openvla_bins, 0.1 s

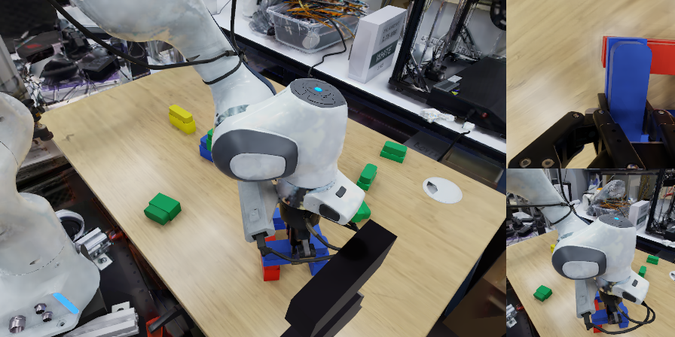R 80 158 641, 0 74 68, -13 -67 73, 31. Camera 624, 0 -74 -68

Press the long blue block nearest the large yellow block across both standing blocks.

128 128 128 128 128 128 0
